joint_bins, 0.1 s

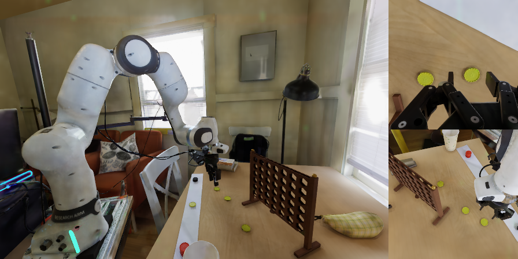R joints 10 27 11 -127 -17 157 26, 520 216 61, 7 0 -100, -17 98 -1, 53. Camera 309 -522 492, 16 97 -19, 98 -17 -5

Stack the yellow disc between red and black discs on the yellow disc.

129 132 127 131 126 128 129 154
